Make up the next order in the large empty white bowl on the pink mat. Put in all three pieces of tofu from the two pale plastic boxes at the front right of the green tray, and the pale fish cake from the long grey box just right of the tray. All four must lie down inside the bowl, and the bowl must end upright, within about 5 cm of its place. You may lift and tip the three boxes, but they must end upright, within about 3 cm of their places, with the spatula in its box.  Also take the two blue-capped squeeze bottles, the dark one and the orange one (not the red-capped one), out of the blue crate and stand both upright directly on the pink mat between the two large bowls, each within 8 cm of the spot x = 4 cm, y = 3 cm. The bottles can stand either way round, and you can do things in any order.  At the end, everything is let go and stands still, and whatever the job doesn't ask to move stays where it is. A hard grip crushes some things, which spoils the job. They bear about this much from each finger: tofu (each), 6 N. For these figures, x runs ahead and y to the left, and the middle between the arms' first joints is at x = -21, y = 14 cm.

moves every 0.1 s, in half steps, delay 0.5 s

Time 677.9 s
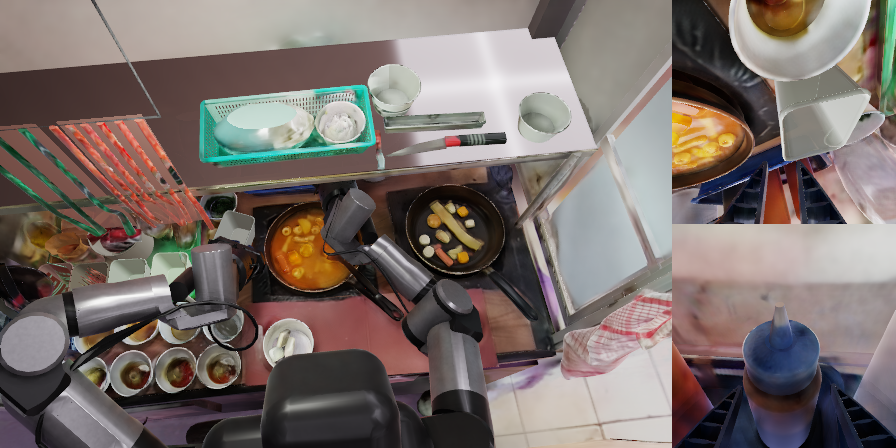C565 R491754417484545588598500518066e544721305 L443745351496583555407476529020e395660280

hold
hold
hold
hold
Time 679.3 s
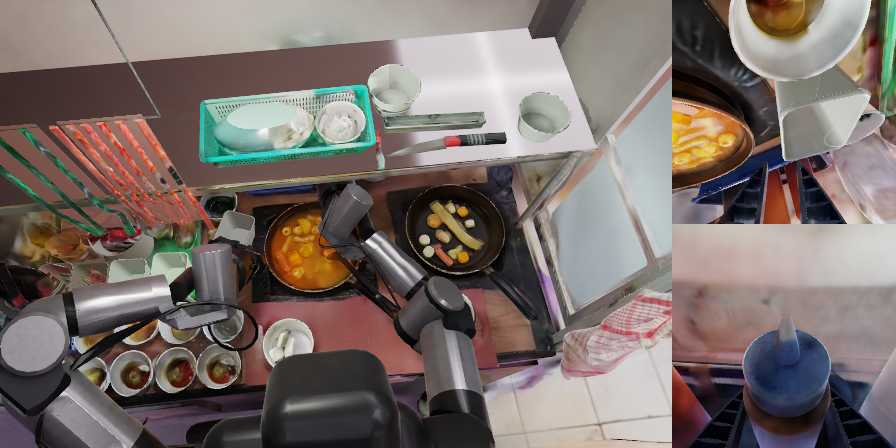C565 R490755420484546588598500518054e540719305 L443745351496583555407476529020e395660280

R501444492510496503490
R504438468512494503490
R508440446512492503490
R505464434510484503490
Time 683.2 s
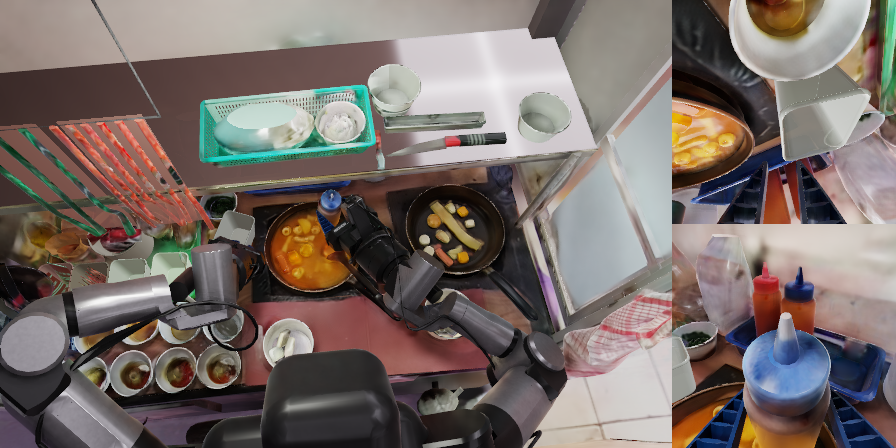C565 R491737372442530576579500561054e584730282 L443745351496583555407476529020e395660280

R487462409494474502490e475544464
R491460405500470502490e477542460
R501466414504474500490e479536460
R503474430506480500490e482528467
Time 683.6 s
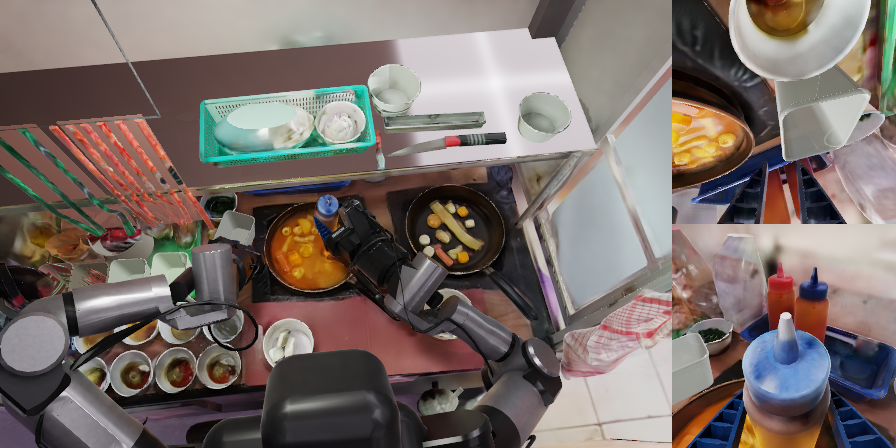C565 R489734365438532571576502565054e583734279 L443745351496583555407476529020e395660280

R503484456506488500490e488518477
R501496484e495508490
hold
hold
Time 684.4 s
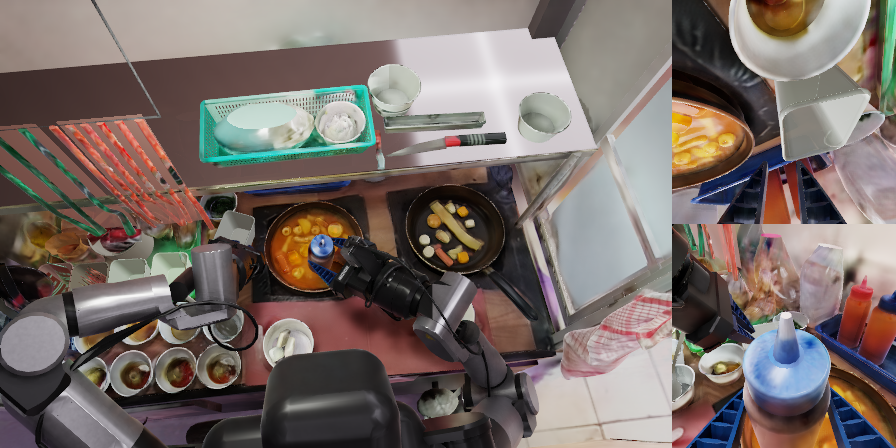C565 R487724339421533552554499584054e576745269 L443745351496583555407476529020e395660280

R515506459498486496490
R519510437498478494490
R519510455498486496490
R517516455498488496490
R517522441498480494490
R519526435498478494490e539482461
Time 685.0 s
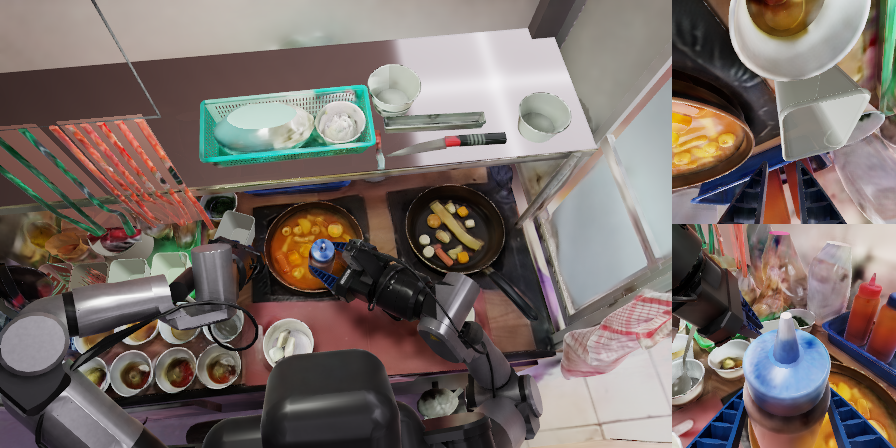C565 R487725335418534547550500587054e578744268 L443745351496583555407476529020e395660280

R515516463498488496490e528484474
R513524465498488494490
R512532449498480494490
R515542439496478494490
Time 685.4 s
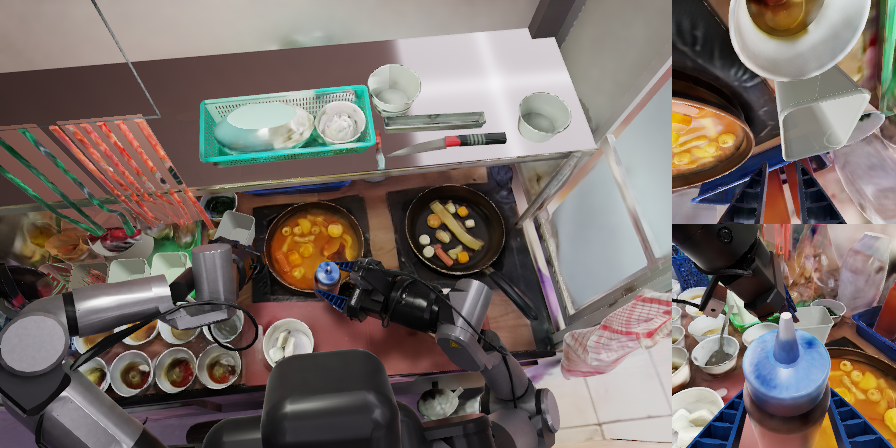C565 R490727323414536535537499593054e584742262 L443745351496583555407476529020e395660280

R511526465496490496490
R506534470496488496490e518488479
R505548458498480494490e518486477
R507556454494480494490
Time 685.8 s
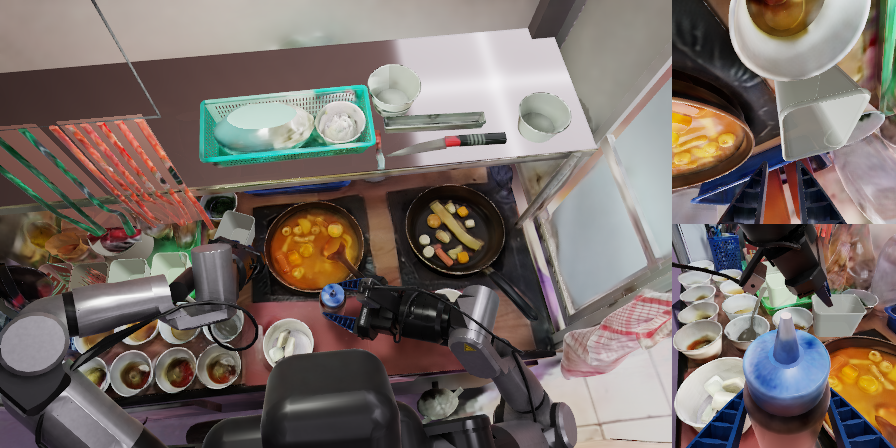C565 R492731313411539523524498597054e589740256 L443745351496583555407476529020e395660280

R504536468496488496490
R501532482496494498490
R497534486e507494485
R497534488e509492485
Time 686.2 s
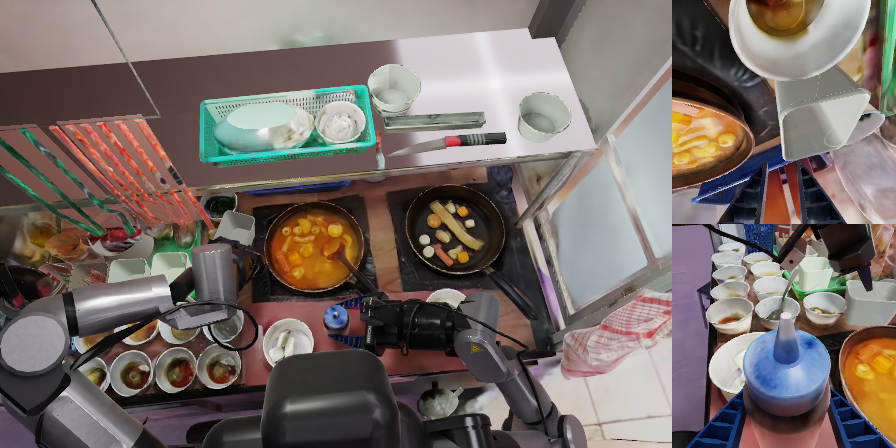C565 R494738304410543512512498599054e592739250 L443745351496583555407476529020e395660280

R499530488498496498490
R501524490
R500518494
R498516494
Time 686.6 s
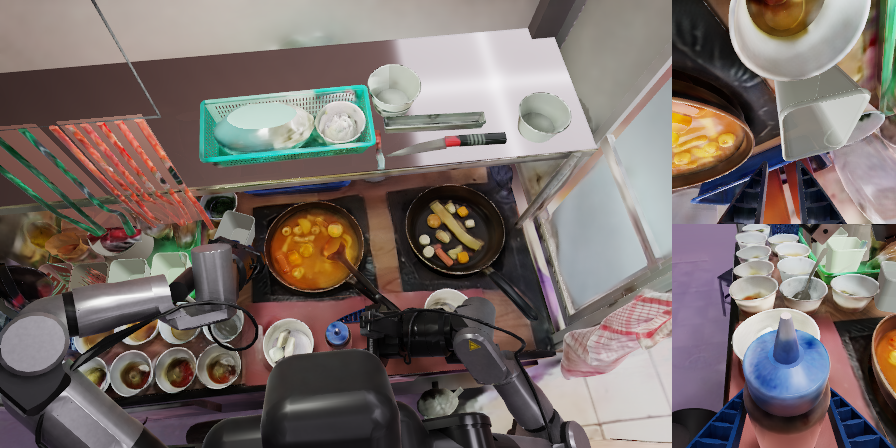C565 R495746299411545504504499600054e593738247 L443745351496583555407476529020e395660280

R498514494
R498512494
R498512496498498500490
R498510496
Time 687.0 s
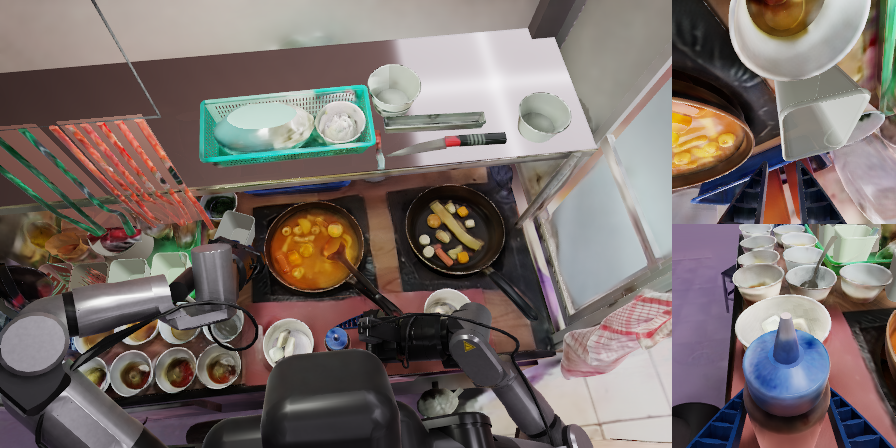C565 R494751297411546502502499600054e593738244 L443745351496583555407476529020e395660280

R498506496
R500502496
hold
hold
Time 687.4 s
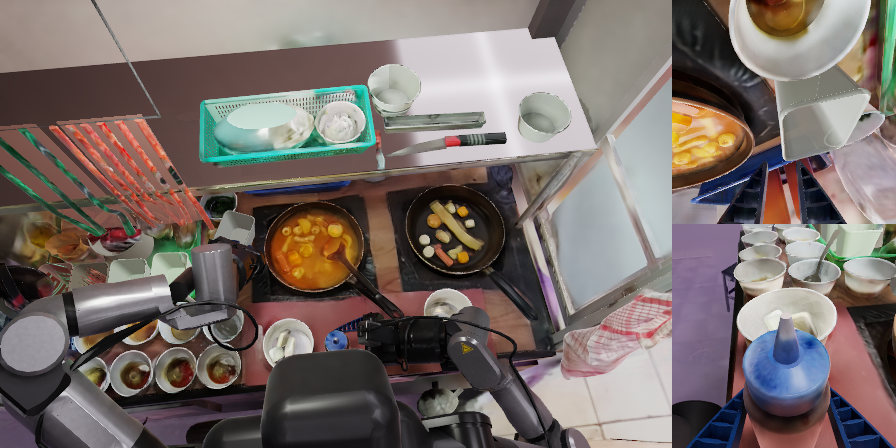C565 R494754296411546502502500600054e593738243 L443745351496583555407476529020e395660280

hold
hold
R500502498500500500517
R500502500500500500517
R500502500500500500512
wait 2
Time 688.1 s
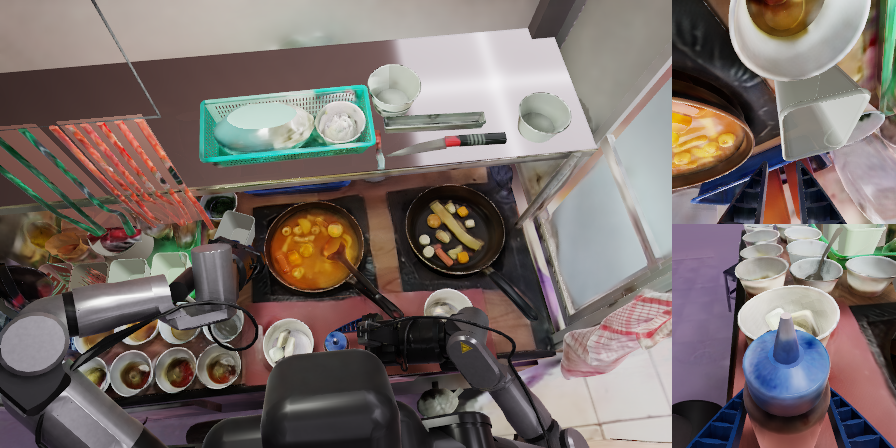C565 R494755296411545501501500600054e593739243 L443745351496583555407476529020e395660280

hold
hold
R510494501
R518490499
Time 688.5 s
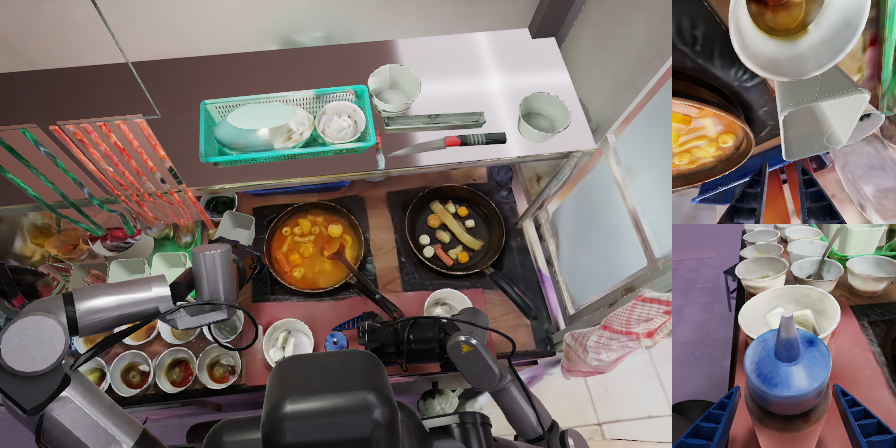C565 R494755295411545501501500600069e593739242 L443745351496583555407476529020e395660280

R540478501
R556468500
R542480503
R533462513502510504500e522470476
R539432517501520512500e521468461
R527424536503526514500
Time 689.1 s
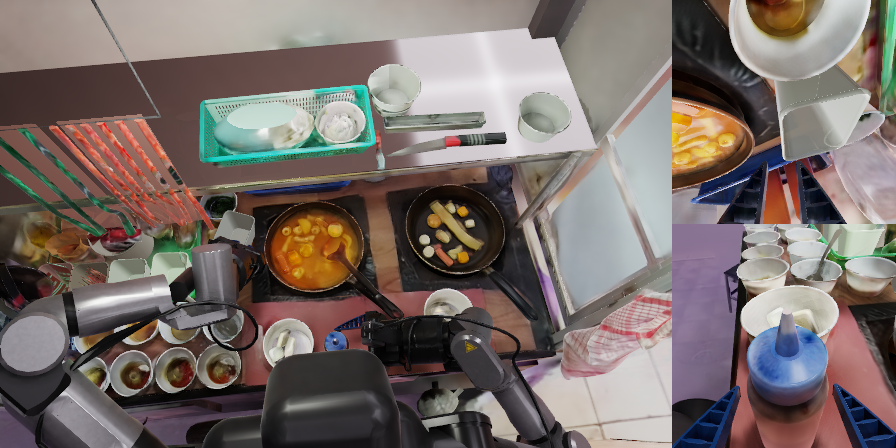C565 R497753295411545501501500600069e594737241 L443745351496583555407476529020e395660280

R508426553503530516500
R500454532503516510500
R499486508
hold
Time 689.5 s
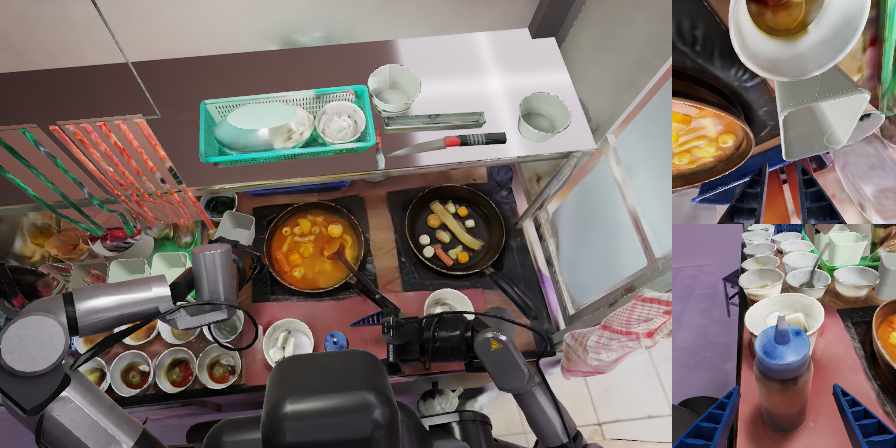C565 R505745296409542505505500600069e598732238 L443745351496583555407476529020e395660280

hold
hold
hold
R501500508498502502500e500502504
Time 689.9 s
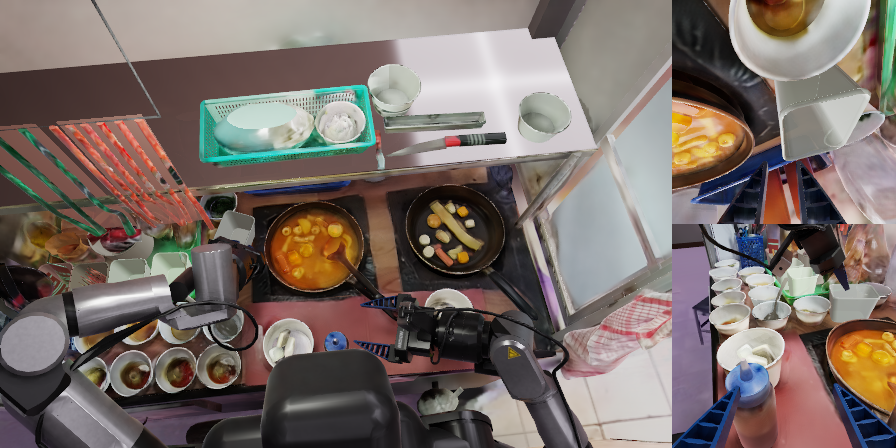C565 R507733303408534519520500598069e599731234 L443745351496583555407476529020e395660280

R501504534496508504500e495508516
R499508568494516506500e489518533
R496512600491522509500e484524553
R491518622489524511500e477528568
R484528637487526509500e470526582
R471534644487526509500e465522594
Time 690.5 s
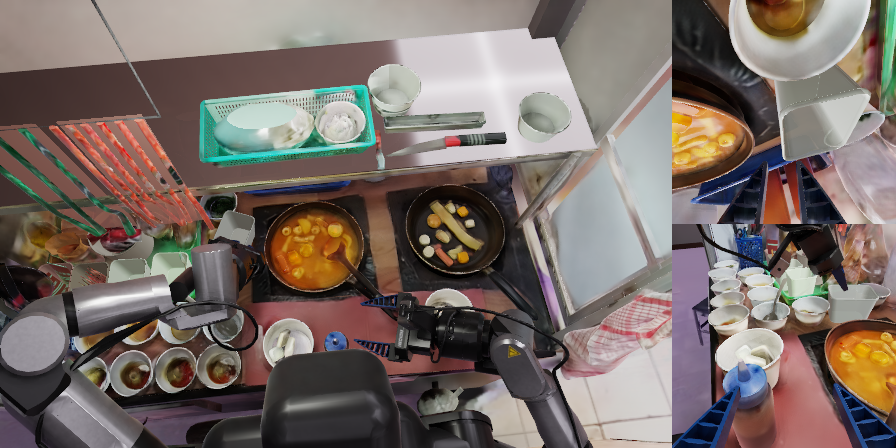C565 R507734305408534520521501598069e598732236 L443745351496583555407476529020e395660280

R459540647488526505500e458514601
R449544645488524501500e452506607
R441540638492520497500e446494608
R438538628497518492500e444484606
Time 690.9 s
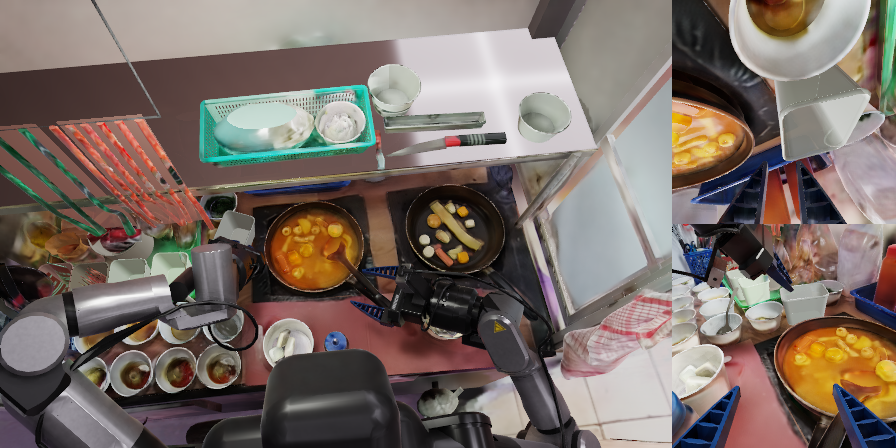C565 R507738327411531533538510592069e595736247 L443745351496583555407476529020e395660280

R437532618501516488500e442474598
R440522606507512485500e443466590
R447510594511510483500e448462578
R458500581511510485500e453462565
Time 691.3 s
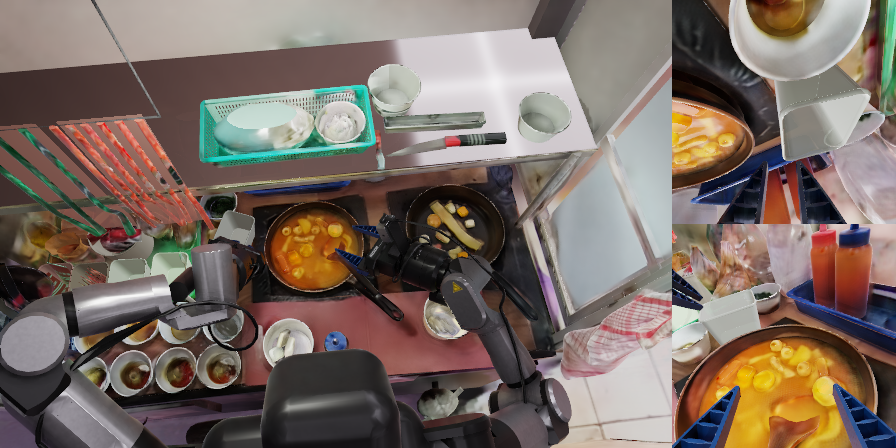C565 R500747358418533547555519581069e586738267 L443745351496583555407476529020e395660280

R467494564511506487500e460466551
R476490546511504489500e471472536
R486492527507502492500e482482521
R493496510e493494508
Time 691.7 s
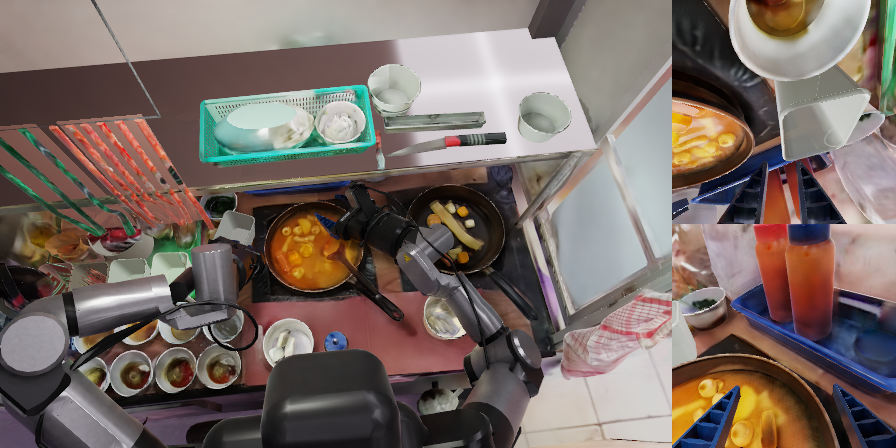C565 R489755382428539557566512574069e575733286 L443745351496583555407476529020e395660280

hold
hold
hold
hold
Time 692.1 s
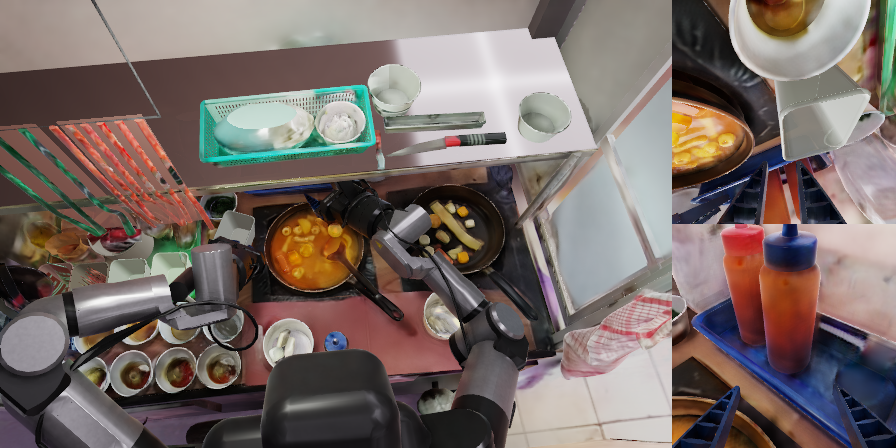C565 R483754394435541564570501571069e568727296 L443745351496583555407476529020e395660280

R480500523500502500500
R460500545500504500500
R463494535
R466494531502502502500
R467498538
R463498533500502500500
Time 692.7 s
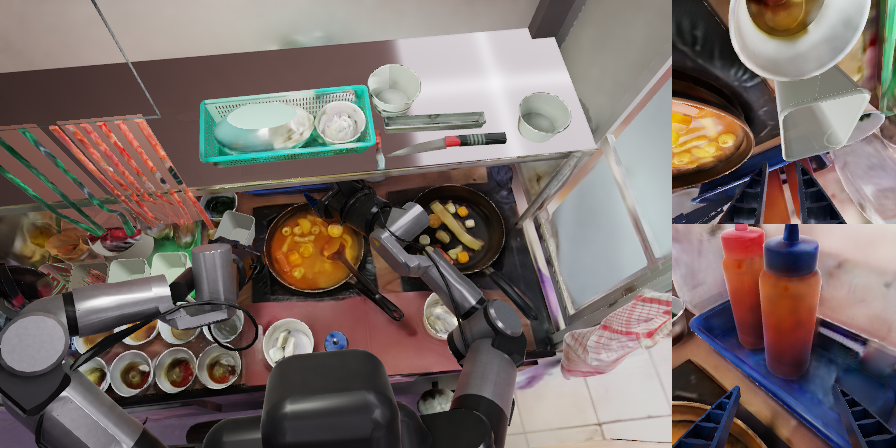C565 R482754396435541564570500571069e566726297 L443745351496583555407476529020e395660280

R480496521
R483496517
R485500519
R483498519
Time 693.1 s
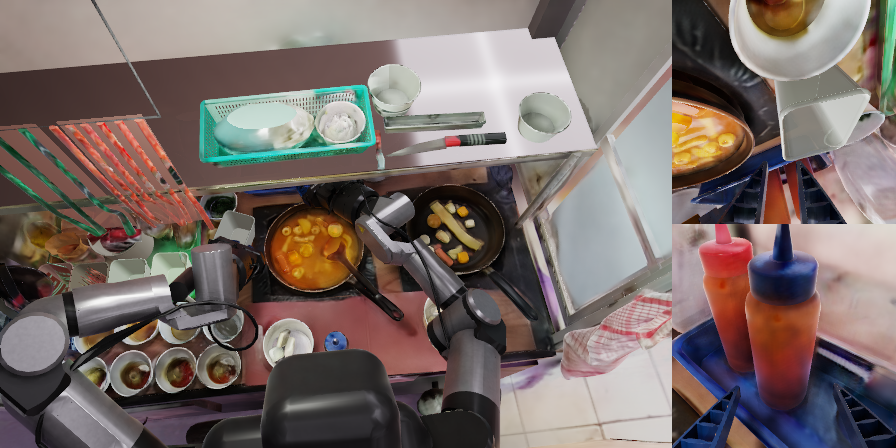C565 R475754404436541566572500570069e556724302 L443745351496583555407476529020e395660280

R485498515
R489496511
R489496511
R491496511
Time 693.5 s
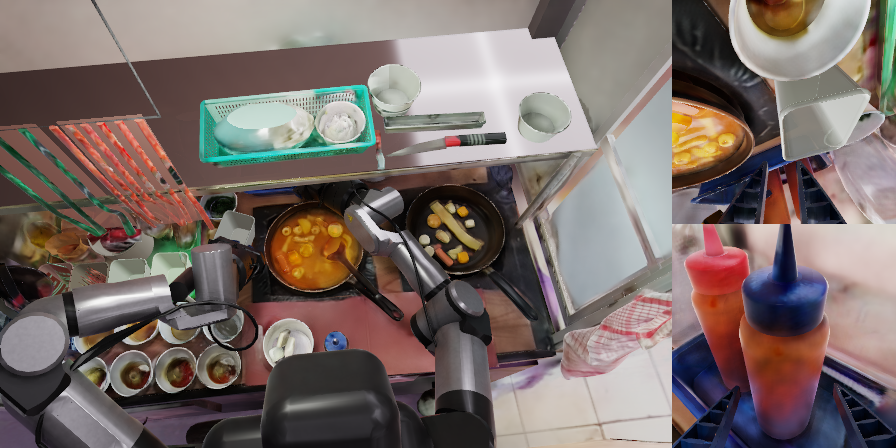C565 R471754409437541566572500569069e548721305 L443745351496583555407476529020e395660280

R491496511
R491496511
R494498506
R498498502
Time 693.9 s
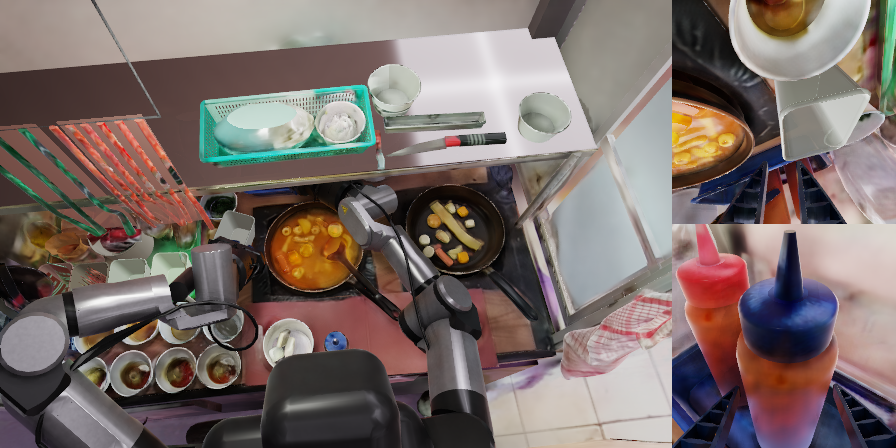C565 R468754411437541566572500569069e542718306 L443745351496583555407476529020e395660280

hold
hold
R500498502500502500492
R500498502500502500492
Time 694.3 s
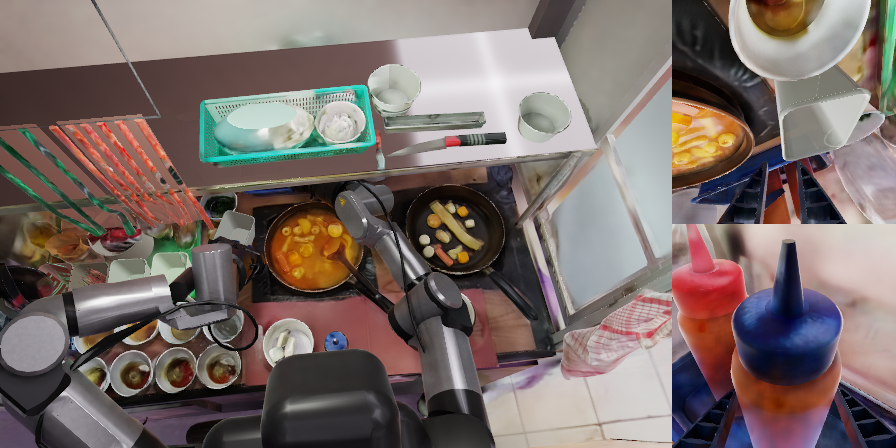C565 R466754413437541566572500569069e538716307 L443745351496583555407476529020e395660280

R498498500500500500484
R500498500500500500484
R502500500500500500484
R500500500500500500484
R500500500500500500492
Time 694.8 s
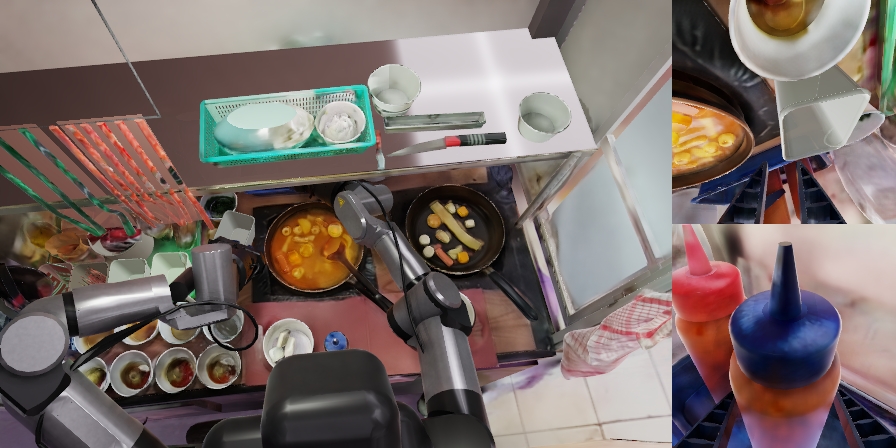C565 R466754413437541566573500568065e537716307 L443745351496583555407476529020e395660280

R500500500500500500492
R500492500502500502492
R500484500
R504462498504498504490
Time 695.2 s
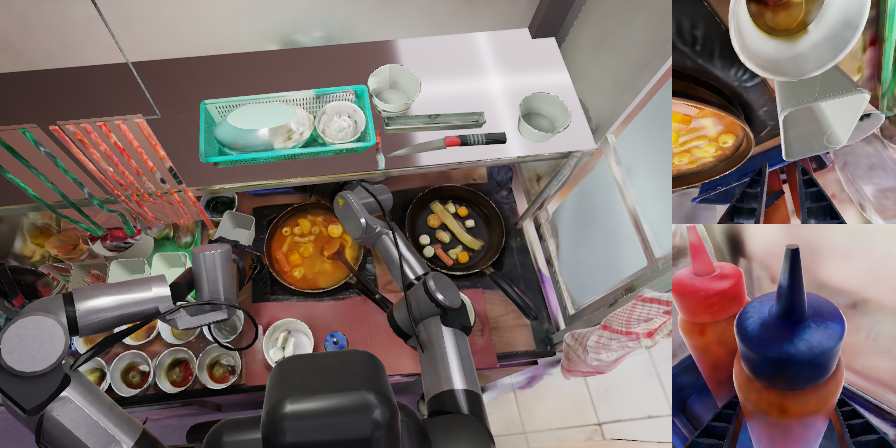C565 R466754413437541566573500569057e537716307 L443745351496583555407476529020e395660280

R506444494508496505490
R522438476510496507490
R534440454509494509490
R537466441508494505490
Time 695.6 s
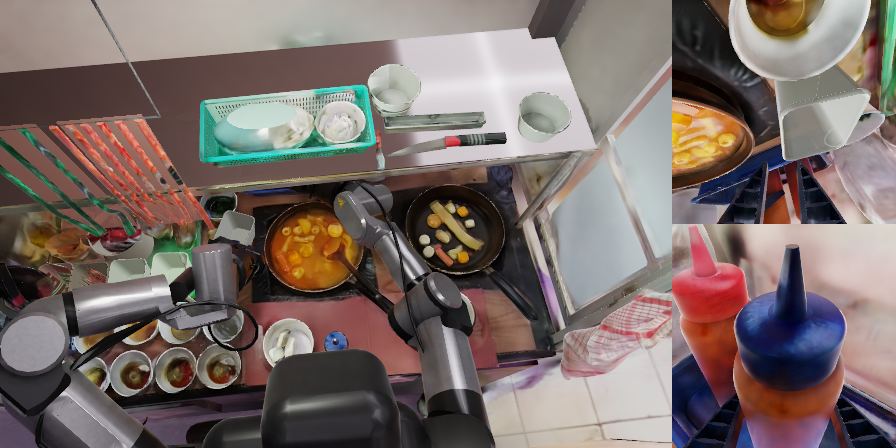C565 R466753413437541566573500569057e539716307 L443745351496583555407476529020e395660280

R533488434506496502490
R524496442504496502490
R523496442504496504490
R525492438504496504490
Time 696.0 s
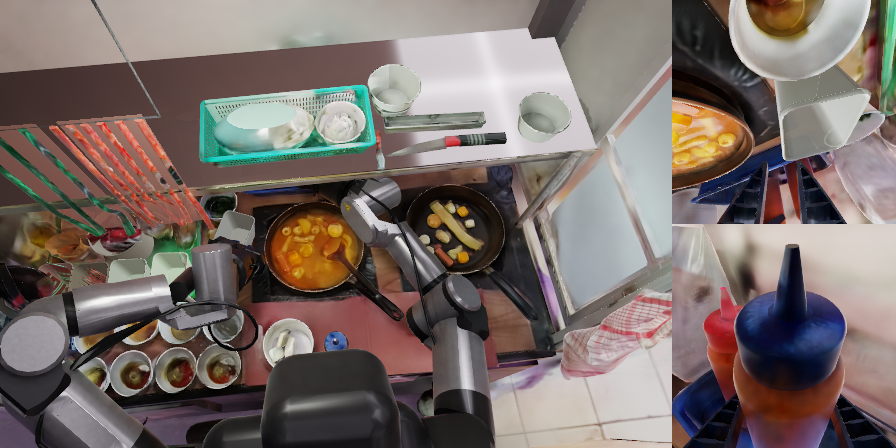C565 R469742409434535566571501570057e548718306 L443745351496583555407476529020e395660280

R523496442
R522494444504498502490
R521490439504496504490
R520494443504496504490
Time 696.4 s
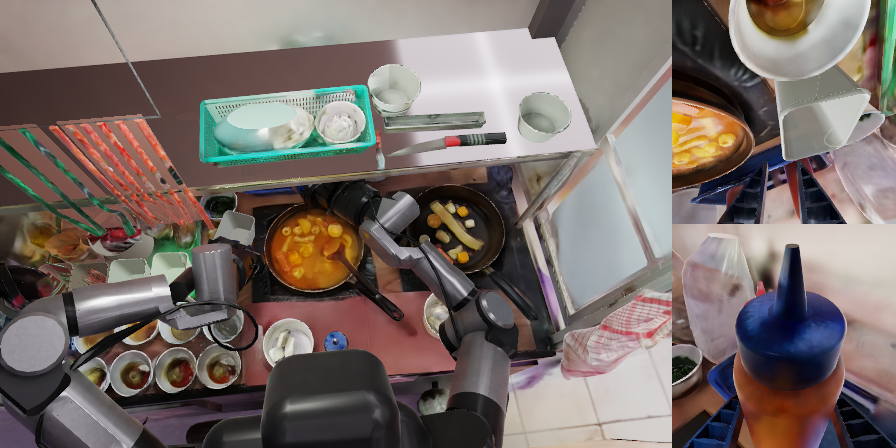C565 R475739397431531565569500573057e564724299 L443745351496583555407476529020e395660280

R514494469
R508494475
R508488473
R506490472502498502490
